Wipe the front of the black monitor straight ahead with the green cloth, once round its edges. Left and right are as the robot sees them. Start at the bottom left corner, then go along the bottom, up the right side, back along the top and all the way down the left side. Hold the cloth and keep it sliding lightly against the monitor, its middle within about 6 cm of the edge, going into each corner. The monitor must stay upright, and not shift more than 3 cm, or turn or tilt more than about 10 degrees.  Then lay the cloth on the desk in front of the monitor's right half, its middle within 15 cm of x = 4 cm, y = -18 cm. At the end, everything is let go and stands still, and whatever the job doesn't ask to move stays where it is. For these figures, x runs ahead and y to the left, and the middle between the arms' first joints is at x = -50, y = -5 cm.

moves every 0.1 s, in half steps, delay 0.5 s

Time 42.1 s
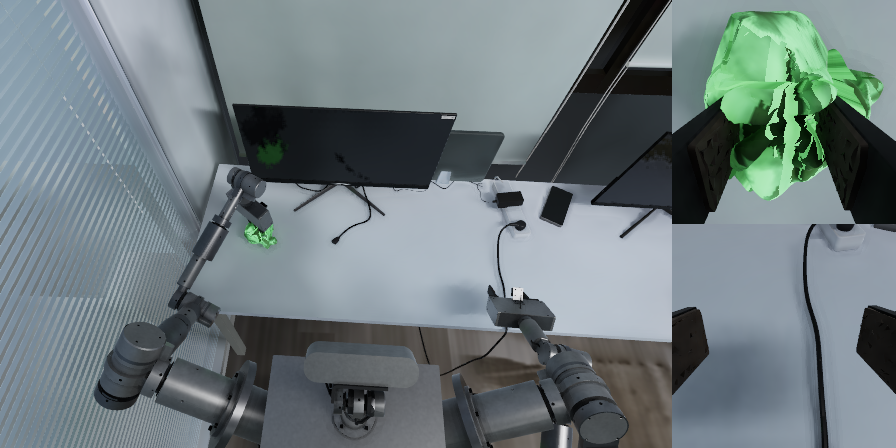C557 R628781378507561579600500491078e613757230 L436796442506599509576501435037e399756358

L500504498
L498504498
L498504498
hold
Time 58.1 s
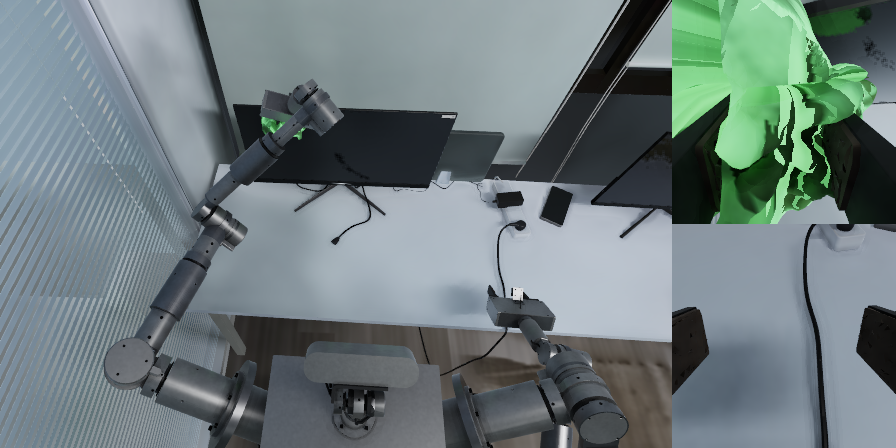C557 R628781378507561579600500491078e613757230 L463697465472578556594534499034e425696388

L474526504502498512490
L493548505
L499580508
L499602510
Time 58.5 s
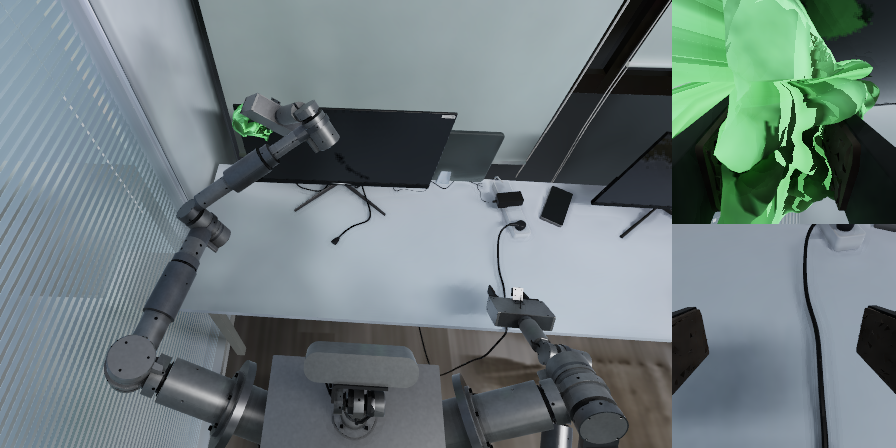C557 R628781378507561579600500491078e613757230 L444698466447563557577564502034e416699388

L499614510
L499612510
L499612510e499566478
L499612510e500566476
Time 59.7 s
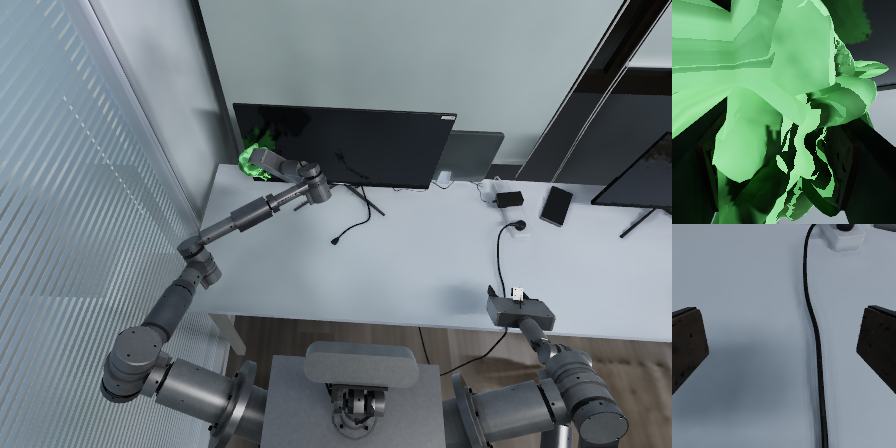C557 R628781378507561579600500491078e613757230 L439750472441557557572569504034e410728380

L498526502
L500508500
hold
hold
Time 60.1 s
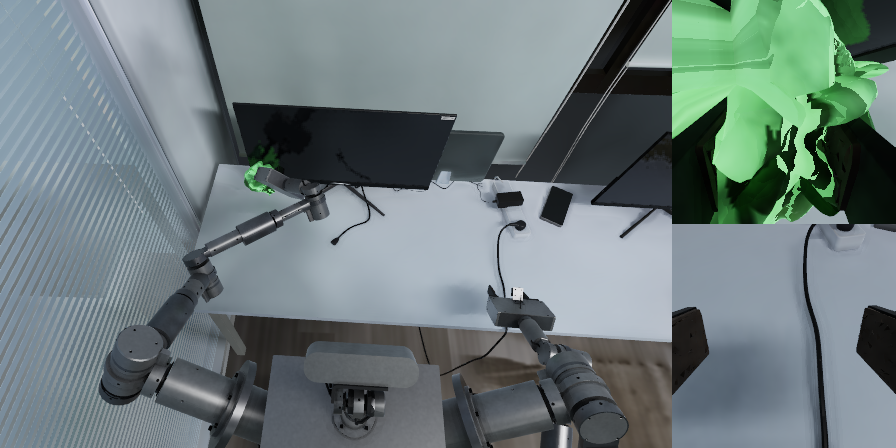C557 R628781378507561579600500491078e613757230 L439773474441557557572570504034e412735376

hold
hold
L505496479
L510494460
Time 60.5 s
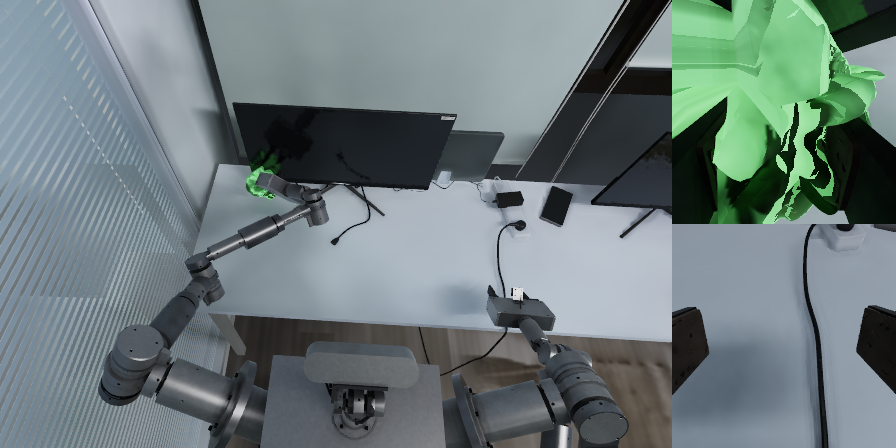C557 R628781378507561579600500491078e613757230 L439778474441558557572570503034e413737374

L531492435491506495490
L550490414485512492490
L577490408478516487490
L596488409473520482490
L613490416471524480490
L618492426471524480490
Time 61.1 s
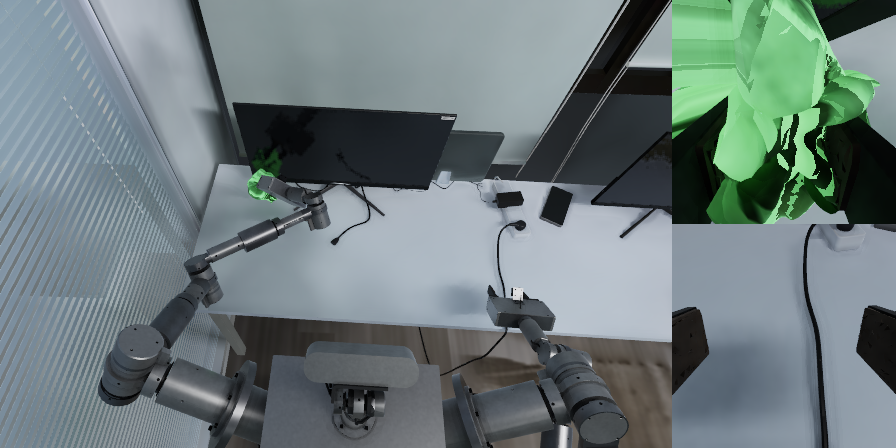C557 R628781378507561579600500491078e613757230 L441777469442558557572569502034e412739373

L626496435471522480490
L631498440471522480490e577492491
L633504444471524482490e579488490
L636510447471524480490
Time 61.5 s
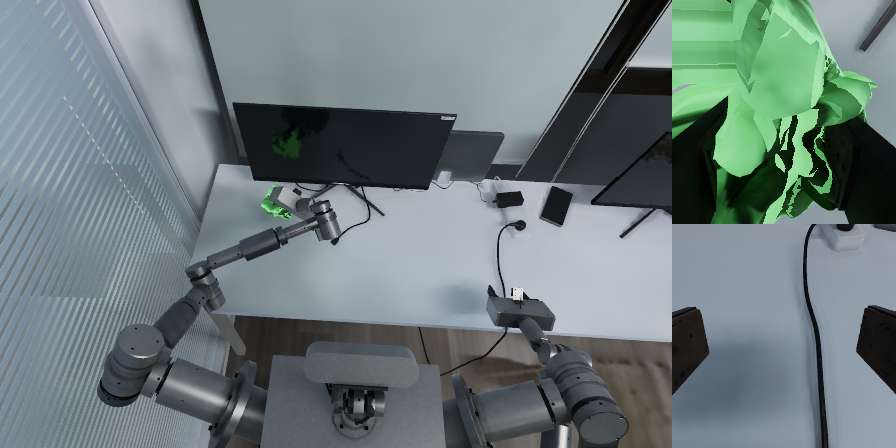C557 R628781378507561579600500491078e613757230 L458775450456573552578560481034e414742371

L635516454471524480490
L635522456469524480490
L631538458469522482490
L626548463471522482490
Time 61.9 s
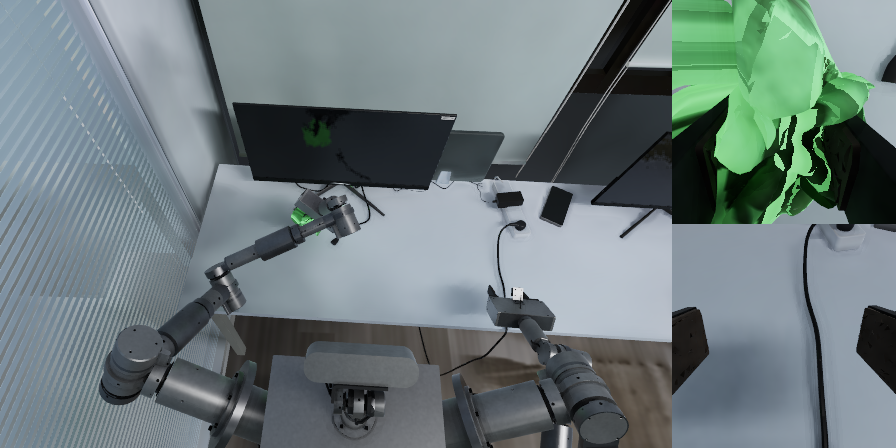C557 R628781378507561579600500491078e613757230 L485774436476588541580542456033e427740370

L599554471477518483490
L574556479482514487490
L546552485491508495490
L529544490
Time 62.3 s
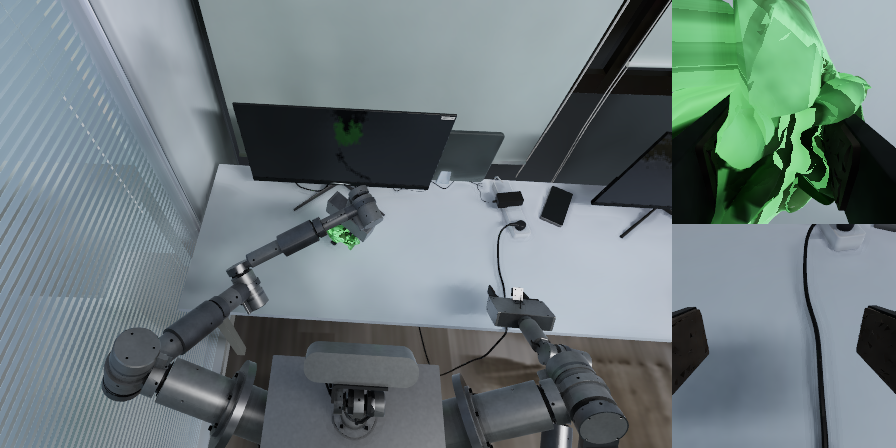C557 R628781378507561579600500491078e613757230 L513779427495598522574518436033e442735368

L517530493
L507520495
L504510497
hold
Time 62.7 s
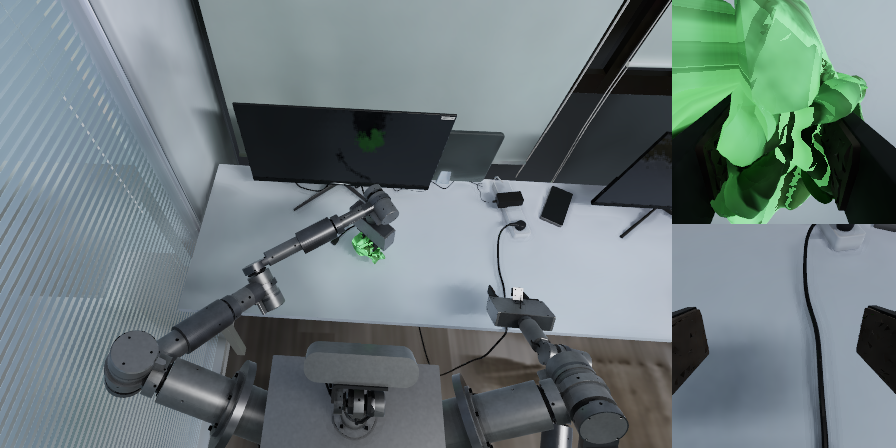C557 R628781378507561579600500491078e613757230 L532792422507600506567500426033e452730366

hold
hold
hold
hold
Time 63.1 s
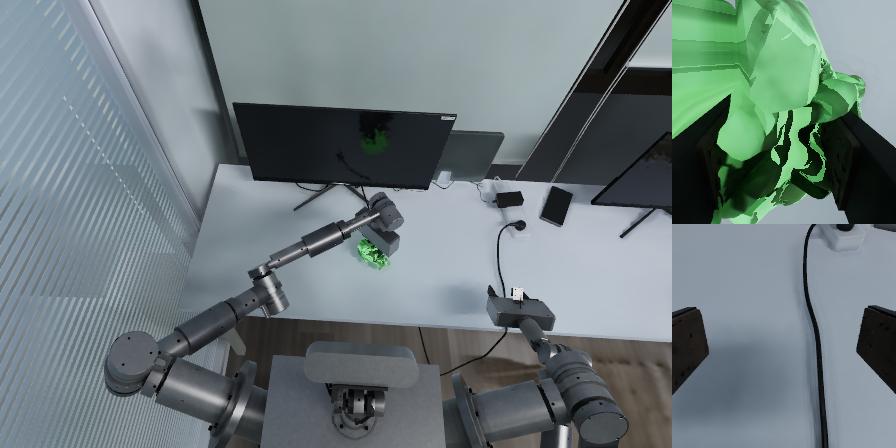C557 R628781378507561579600500491078e613757230 L535797420508600505567499425033e455729364

L500500500500500500514
L498498500500500500513
L500494500500500500508
L498490500
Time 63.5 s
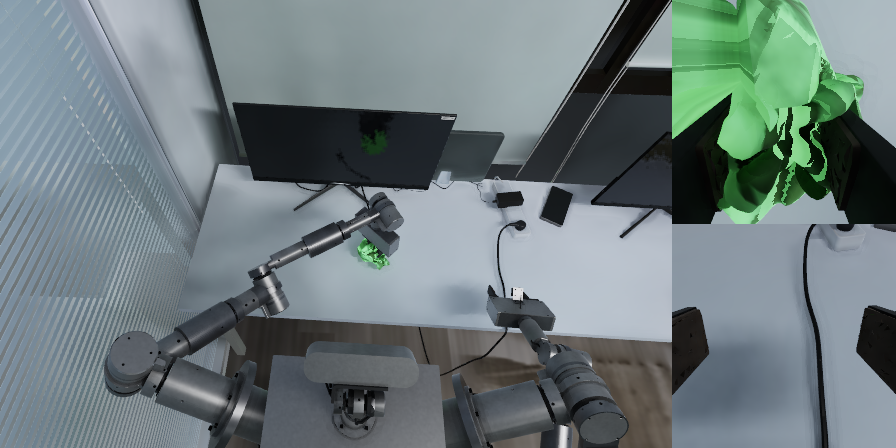C557 R628781378507561579600500491078e613757230 L535797420507600505567499426033e455730364

L498472498
L497458496
L495438497500500500531
L495424497500500500531e487472524
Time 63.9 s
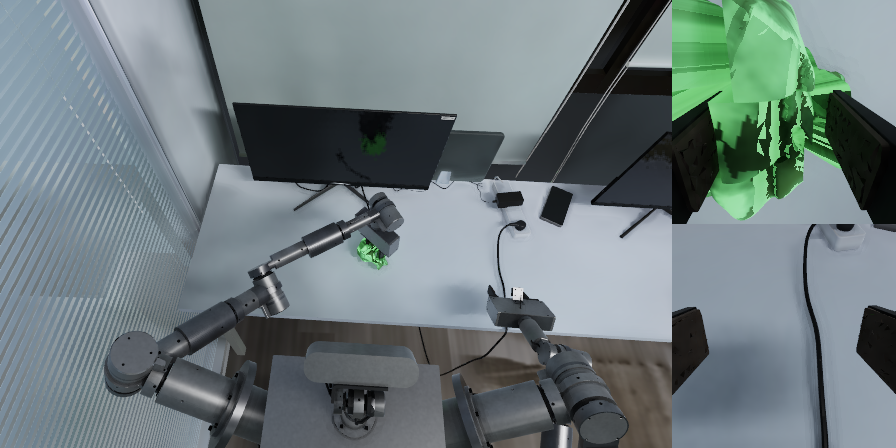C557 R628781378507561579600500491078e613757230 L535797420507600505567499425047e455729364

L496426499500500498514e487470524
L494436499
L496454499
L498470500
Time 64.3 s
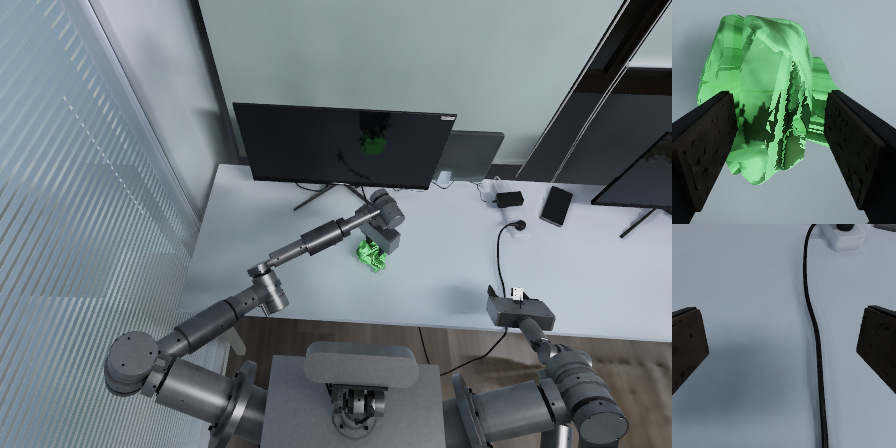C557 R628781378507561579600500491078e613757230 L535791420507600506566500425055e455728366

L500486500
L500494500
hold
hold
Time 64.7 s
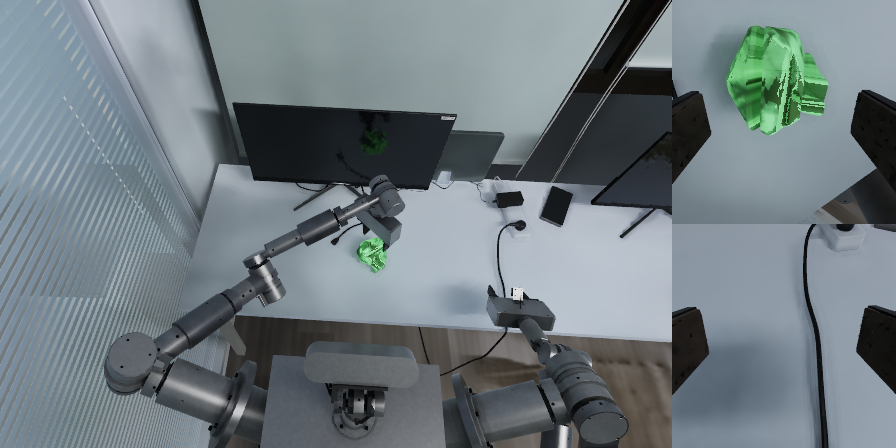C557 R628781378507561579600500491078e613757230 L534777419507600505566499425077e453724369

hold
hold
hold
hold
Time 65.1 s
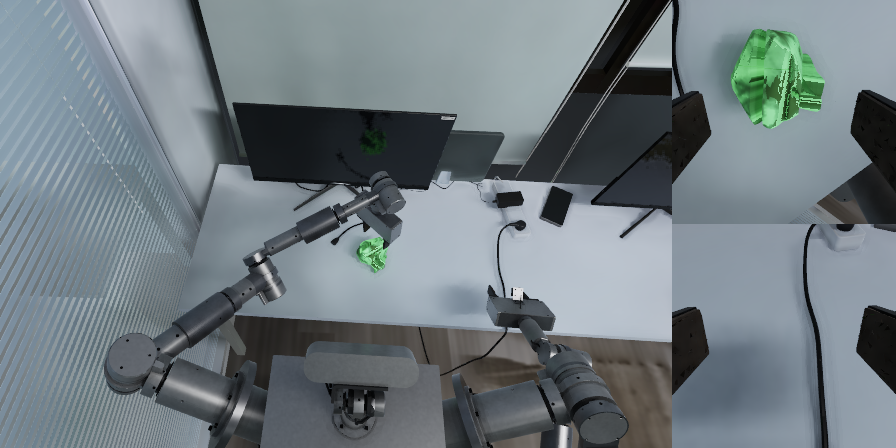C557 R628781378507561579600500491078e613757230 L534774419507600505566499425077e453723370

hold
hold
hold
hold
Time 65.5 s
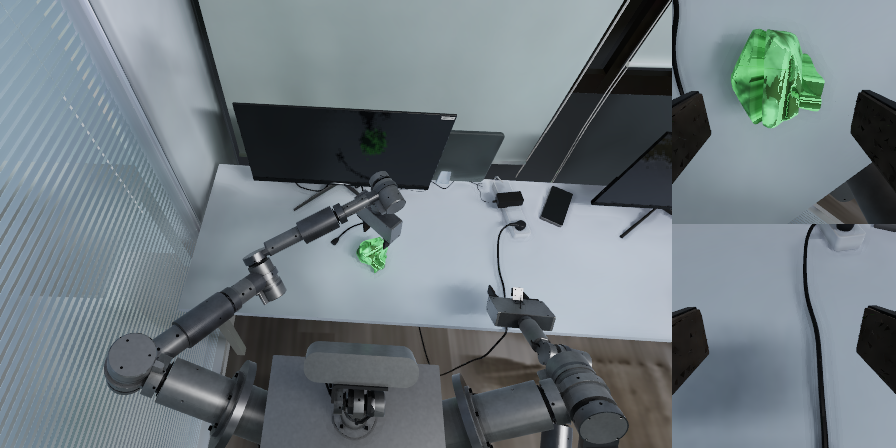C557 R628781378507561579600500491078e613757230 L534774419507600506566499425077e453723370

hold
hold
hold
hold
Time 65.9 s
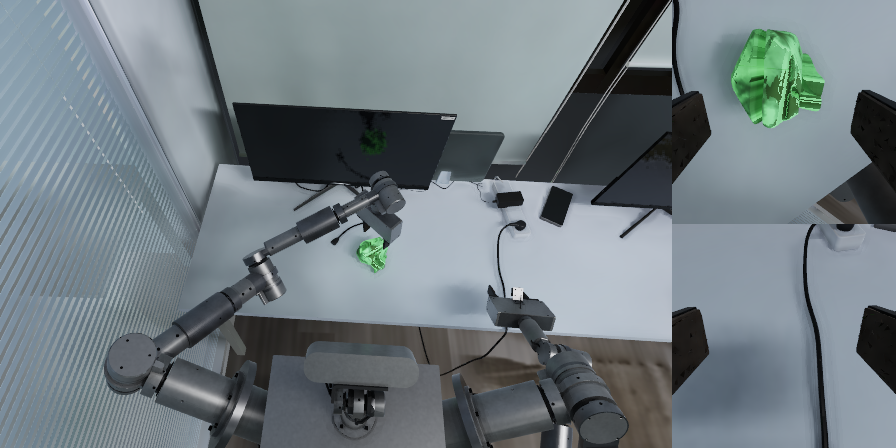C557 R628781378507561579600500491078e613757230 L534774419507600506566499425077e453723370

done
